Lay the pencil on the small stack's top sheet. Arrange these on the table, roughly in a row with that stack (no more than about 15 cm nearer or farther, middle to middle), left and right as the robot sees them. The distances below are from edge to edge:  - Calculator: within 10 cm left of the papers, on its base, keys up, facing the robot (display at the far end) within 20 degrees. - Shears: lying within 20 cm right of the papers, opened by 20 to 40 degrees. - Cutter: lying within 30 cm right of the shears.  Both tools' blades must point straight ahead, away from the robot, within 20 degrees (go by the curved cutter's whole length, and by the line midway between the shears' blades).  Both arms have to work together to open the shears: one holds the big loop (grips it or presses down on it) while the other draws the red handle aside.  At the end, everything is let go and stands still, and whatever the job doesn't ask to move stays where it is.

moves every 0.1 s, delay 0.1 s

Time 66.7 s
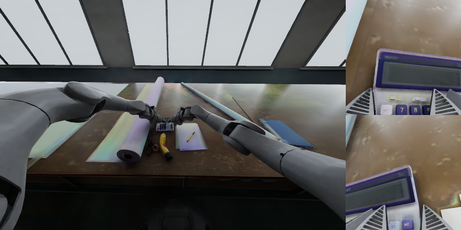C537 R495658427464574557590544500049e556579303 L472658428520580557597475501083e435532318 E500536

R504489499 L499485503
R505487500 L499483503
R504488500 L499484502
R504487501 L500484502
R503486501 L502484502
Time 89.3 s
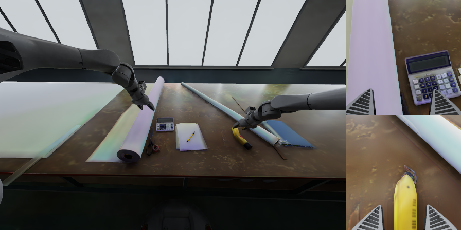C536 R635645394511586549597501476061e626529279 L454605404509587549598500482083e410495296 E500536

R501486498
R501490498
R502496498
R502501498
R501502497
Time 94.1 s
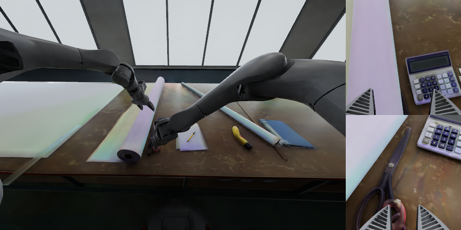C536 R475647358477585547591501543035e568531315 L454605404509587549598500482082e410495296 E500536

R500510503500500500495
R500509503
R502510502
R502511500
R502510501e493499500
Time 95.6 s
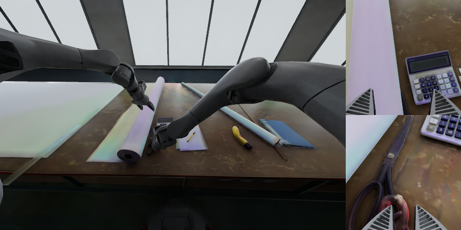C536 R474657358477585547591502542029e562532315 L454605404509587549598500482082e410495296 E500536

R502503502
R503504501
R503504501
R503505501
R503504501
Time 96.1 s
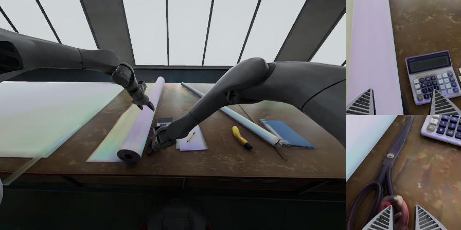C536 R473657359477585547591502542029e561532315 L454605404509587549598500482082e410495296 E500536

R502504500
R502505500
R503505501
R503505501
R502504501
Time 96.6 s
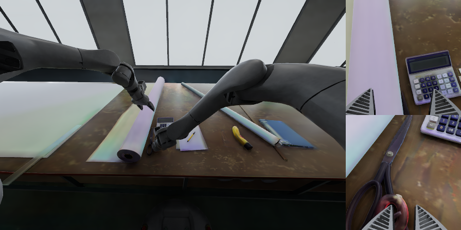C536 R474659359477585547591502542029e561533315 L454605404509587549598500482082e410495296 E500536

R502503500
R502502501
R502502501
R502502501
R502502500
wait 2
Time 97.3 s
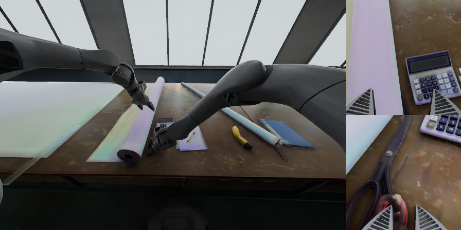C536 R474659359477585547591501542029e561533315 L454605404509587549598500482082e410495296 E500536

hold
R500500500500500500470
R500500500500500500470
R501500500500500500489
R501500500500500500489
R500500500500500500489
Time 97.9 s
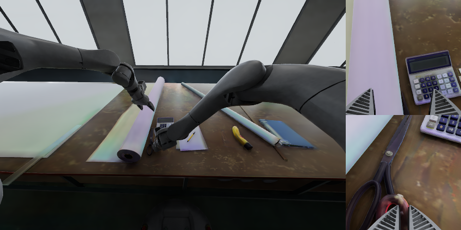C536 R474659359477585547591501542011e561533315 L454605404509587549598500482082e410495296 E500536

R501498499
R501496498
R503496494
R503496493
R503496492
R503496493
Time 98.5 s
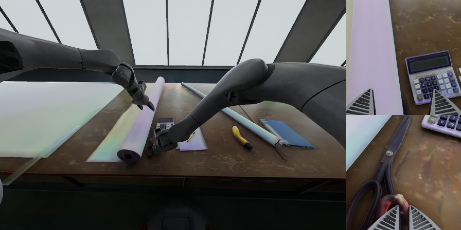C536 R475659355477585546590501543011e561532315 L454605404509587549598500482082e410495296 E500536

R503496493
R503496493e497492500
R504497492e496491500
R502496491
R502497490
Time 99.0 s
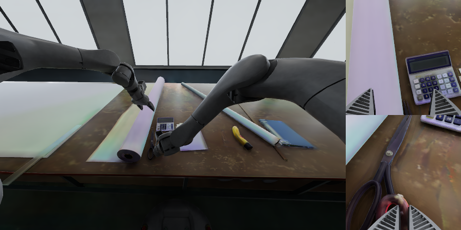C536 R477658349477585547590501543011e561530315 L454605404509587549598500482082e410495296 E500536

R503498491
R502498494
R501498496
R502498496e494493500
R502498495e493492500
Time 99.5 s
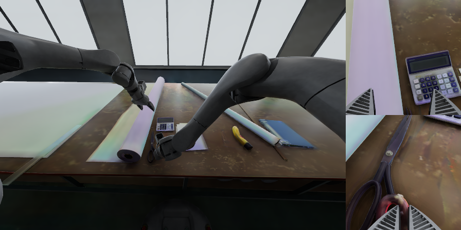C536 R478658345477585547591501542011e561529315 L454605404509587549598500482082e410495296 E500536

R499497497
R500498497
R502499496
R502499496
R501498498
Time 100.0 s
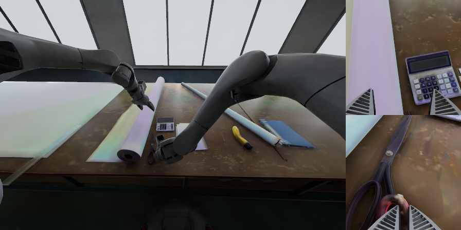C536 R479658342477585547591501542011e560527315 L454605404509587549598500482082e410495296 E500536

R500498498e494495500
R500498500e494494500
R499498499
R500498499
R501499498
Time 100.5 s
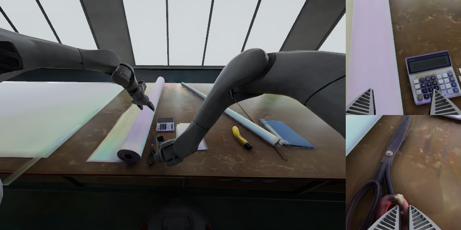C536 R480658340477585547590501543011e559526315 L454605404509587549598500482082e410495296 E500536

hold
R501499500
R501499499
hold
R500499499
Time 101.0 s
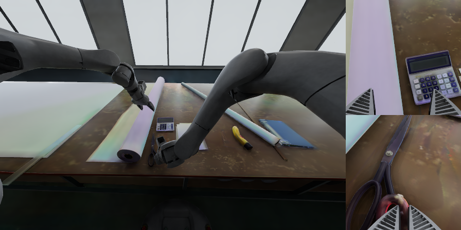C536 R480658339477585547591501542011e559526315 L454605404509587549598500482082e410495296 E500536

hold
R499500500
R499501501
R500501501
R499502501
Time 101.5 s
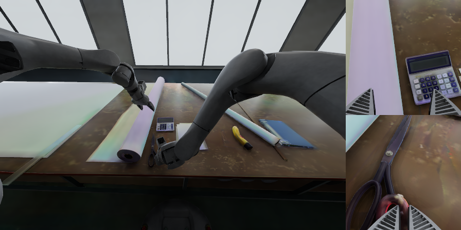C536 R480659338477585547591501543011e558526315 L454605404509587549598500482082e410495296 E500536

R499502502
R499501502
R499499502
R499499502
R499499502
R499499502
R499499502
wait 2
R499500500500500500519
R499500500500500500519
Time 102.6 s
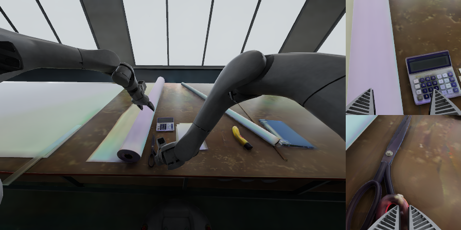C536 R480659339477585547591501542012e558527315 L454605404509587549598500482082e410495296 E500536

R500500500500500500517
hold
hold
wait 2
R500494500
R500488500
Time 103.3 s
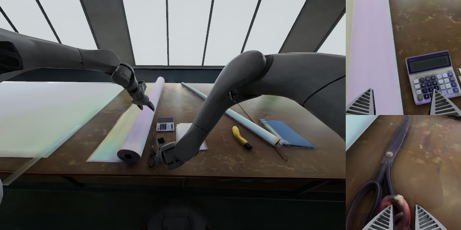C536 R480659339477585547591501542029e558526315 L454605404509587549598500482082e410495296 E500536

R500485500
R501485500
R501485500
R501489500
R501489500500500499519e498487499
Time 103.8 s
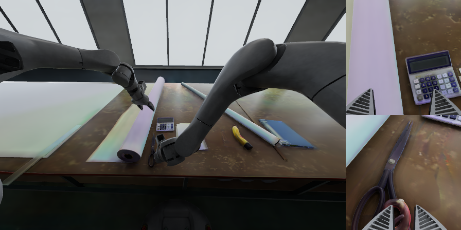C536 R480652339477585547591501542029e560521315 L454605404509587549598500482082e410495296 E500536

R500487500500500499519e498485498
R498484500500499500511
R499485499
R500488499
R500493499
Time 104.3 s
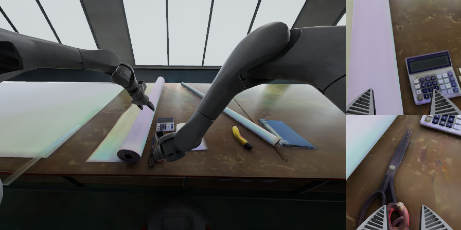C536 R480646339477585548590501543047e560516314 L454605404509587549598500482082e410495296 E500536

R501498500
hold
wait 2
R497500504500502500500e496502500
R487498515501507500500e485508500
R475496523502512499500e472515499
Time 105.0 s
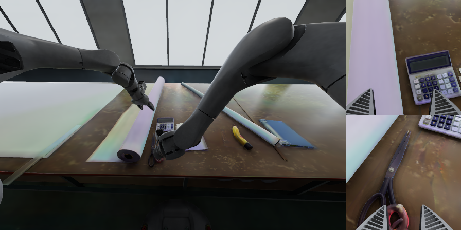C536 R479644341478585548592500540047e559515314 L454605404509587549598500482082e410495296 E500536

R468497520501514500500e466519498
R468498510499513501500e468519496
R478499502498509500500e478513497
R490501499499503500500e490507498
R497503498
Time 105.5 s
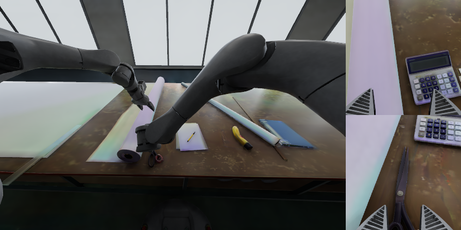C536 R467642348489585552598500521047e547521313 L454605404509587549598500482082e410495296 E500536

R499502499
R499502499
hold
hold
hold
hold
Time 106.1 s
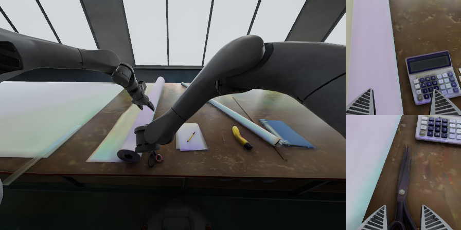C536 R467642347488585552598500521047e546523313 L454605404509587549598500482082e410495296 E500536

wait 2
R499505504
R498510507
R498512508e506521503
R498512507e508523503
R500515502
R499513500
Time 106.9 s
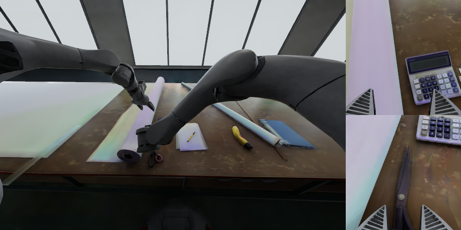C536 R466647351488584552598500521047e547529313 L454605404509587549598500482082e410495296 E500536

R499512500
R499511500
R500511500e503512501
R500509500e504512501
R501509499
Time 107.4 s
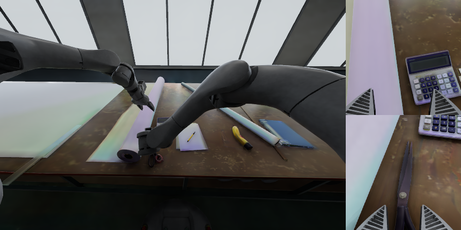C536 R466652352488584552598501522047e547534313 L454605404509587549598500482082e410495296 E500536

R500507500
R500507500
R501505500
R500504500
R500504500
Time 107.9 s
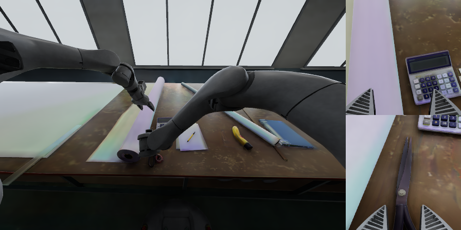C536 R466655352488585552598501521047e547537313 L454605404509587549598500482082e410495296 E500536

R500505499
R500505500
R500504500
R500504500
R500503500
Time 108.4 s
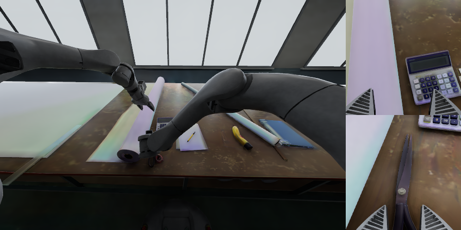C536 R466657351488585552598501521047e547538313 L454605404509587549598500482082e410495296 E500536

R500503500
R500503500
R500503501
R501503501
R501503500
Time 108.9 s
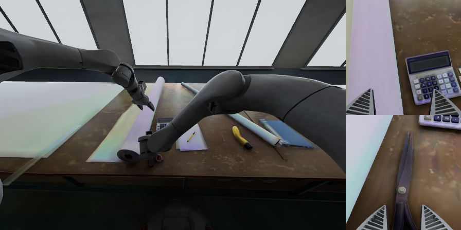C536 R466658351488585552598501521047e547539312 L454605404509587549598500482082e410495296 E500536

R500503500
R500503501
R500503501
R500503500
hold
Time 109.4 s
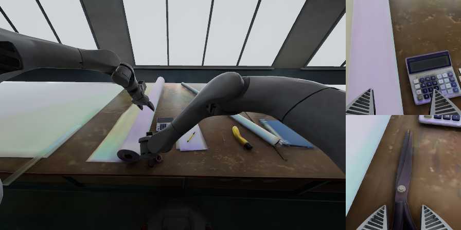C536 R466660351488585552598500521047e546540312 L454605404509587549598500482082e410495296 E500536

hold
hold
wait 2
R500500501499499500460
R500500501499499500460
R500500500500500500470
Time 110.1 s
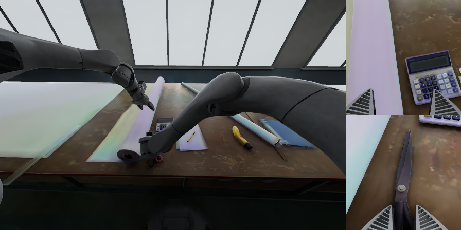C536 R466660351488585551598501522030e547540312 L454605404509587549598500482082e410495296 E500536

R500500500500500500471
R500500500500500500471
hold
R501495500
R501489500
R500484502
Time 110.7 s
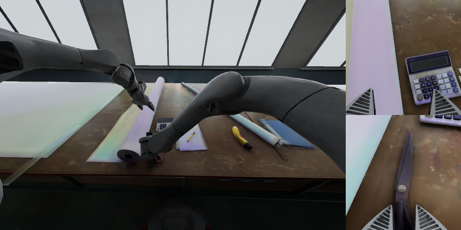C536 R466659351488585551598500522029e547539313 L454605404509587549598500482082e410495296 E500536

R498485502
R499485501
R499484500
R499483501
R499483501
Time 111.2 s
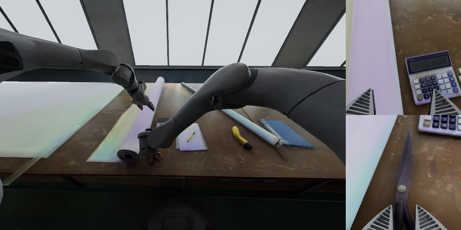C536 R466653351488585551598500522029e548535313 L454605404509587549598500482082e410495296 E500536

R500483501
R500487501
R499487501
R499485501
R499483501
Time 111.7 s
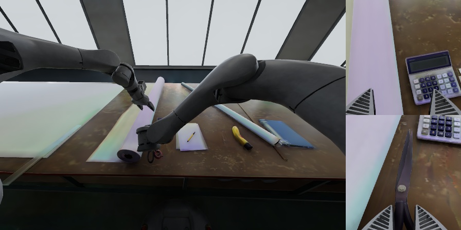C536 R466646351488585551598500522029e549530314 L454605404509587549598500482082e410495296 E500536

R499488501
R499494501
R499497500
R499498500
R499498500
R499498500
hold
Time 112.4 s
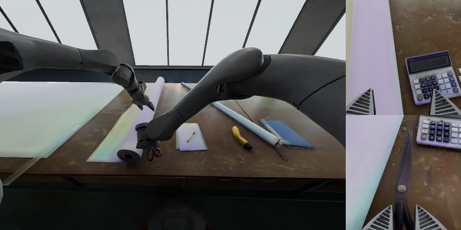C536 R466643352488585552598500522029e550528314 L454605404509587549598500482082e410495296 E500536

hold
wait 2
R503500504e503500501
R514498516501502500490e511498502
R530495533502503499490e522495504
R548494549504505499490e535493505
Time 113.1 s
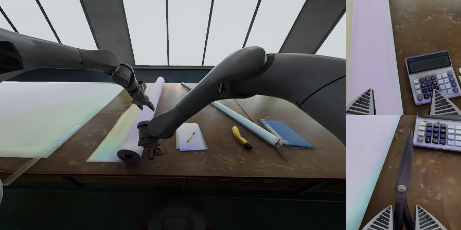C536 R469642355489585552598500520029e554527314 L454605404509587549598500482082e410495296 E500536

R564492558504506499490e546492503
R579490560504508498490e554491500
R592489560504509498490e561490495
R602491553503509498490e566491489
R610493544502510499490e569493481
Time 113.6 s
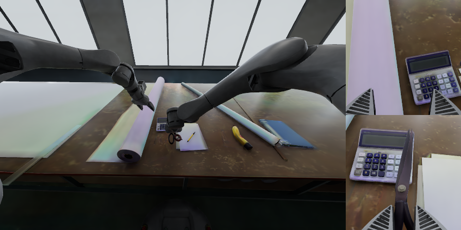C536 R506637382498581558600496509029e578523313 L454605404509587549598500482082e410495296 E500536

R613495532501511499490e569496474
R613499518499511500490e566499468
R607504505498511501490e561502462
R597507494498510502490e554505459
R584510485498509503490e547508458
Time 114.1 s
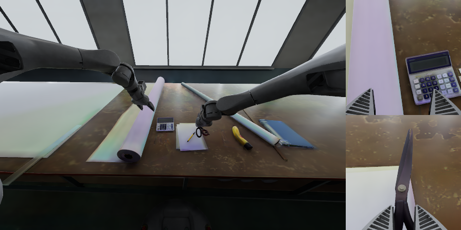C536 R563637392509582557599496491029e610522297 L454605404509587549598500482082e410495296 E500536

R572513479497508503490e539510458
R557513477497507503490e531511462
R544513477498506503490e523510468
R530511481498504503490e516508475
R517507489499502502490e509505485
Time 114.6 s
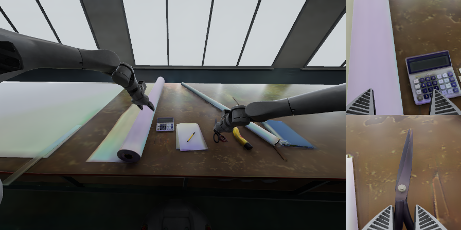C536 R588643382511584552598500480029e625526281 L454605404509587549598500482082e410495296 E500536

R507503496e503502494
R502502498
hold
R501502500
R501502500
R501502499
R501502500
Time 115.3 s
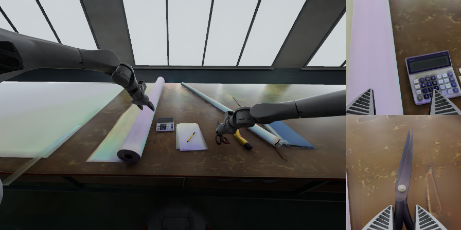C536 R591644380510585552598501479029e627527278 L454605404509587549598500482082e410495296 E500536

hold
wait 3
R500507500
R500512500
R499514500
R499513500
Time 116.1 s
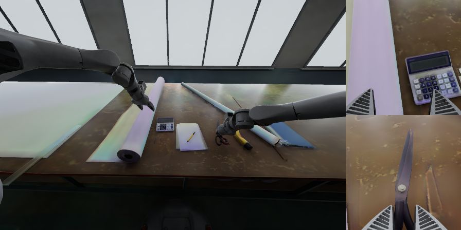C536 R591647380511585552598501479029e627528279 L454605404509587549598500482082e410495296 E500536

R498511501500501500490
R498509502
R498507502
R498507501
R498506501
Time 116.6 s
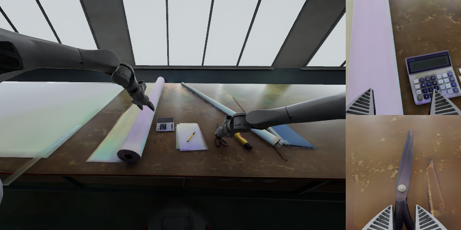C536 R591652380511585552598500479029e625530281 L454605404509587549598500482082e410495296 E500536

R498507501
R498506501
R498505501
R498504502
R498503503
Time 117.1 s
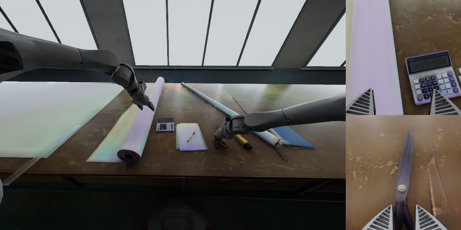C536 R591655379511585551598500478029e625532282 L454605404509587549598500482082e410495296 E500536

R498503502
R499503502
R498502502
R498501502
R498501502
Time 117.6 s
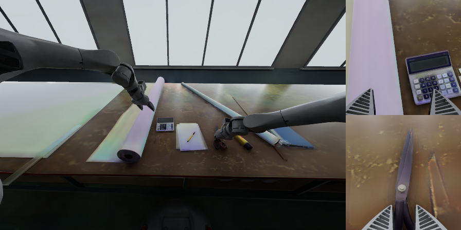C536 R591657379511585551598500478029e624533282 L454605404509587549598500482082e410495296 E500536

R498501503
R498501503
R498501502
R498501502
R498501502
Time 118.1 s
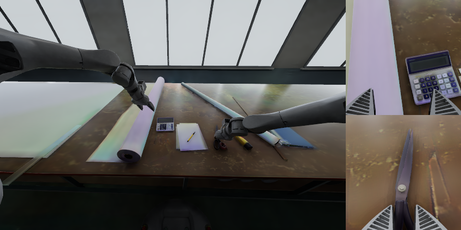C536 R591659379511585551598500478029e624533283 L454605404509587549598500482082e410495296 E500536

R498501503
R498501503
R498501502
R498501502
R499500502
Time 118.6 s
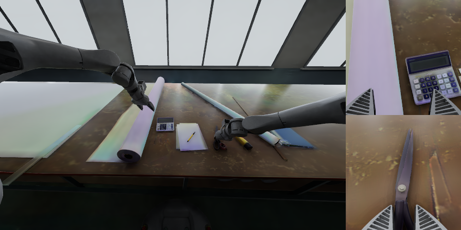C536 R591660379511585551598500478029e624534283 L454605404509587549598500482082e410495296 E500536

R499499503
R499499502
R498499502
R498499502
R499499501
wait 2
L508506501500501500500e503503504
L533521504502503502500e512512515
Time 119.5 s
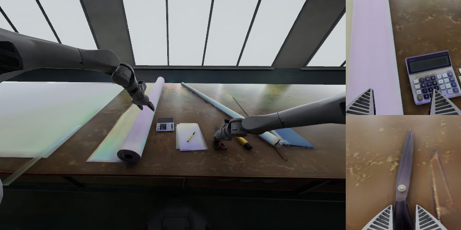C536 R591660380511585552598500478029e624534283 L455605404509587549598500482082e412496297 E500536

L569540503504506503500e525526529
L606561489504509501500e536541538
L633571468503510496500e544554539
L587549470500507496500e529537524
L594546455498506493500e531543519
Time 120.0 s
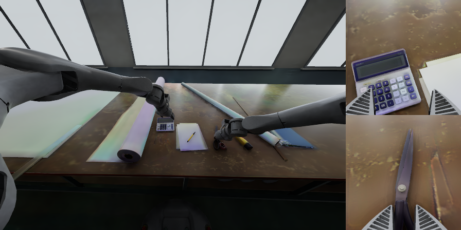C536 R591660380511585552598500478029e624534283 L496625400515583553596501471082e425511310 E500536

L619540440499503488500e539556519
L588535445497503491500e529542512
L574526443496502491500e526539507
L576513445496500489500e526540504
L564513446495500491500e522534502
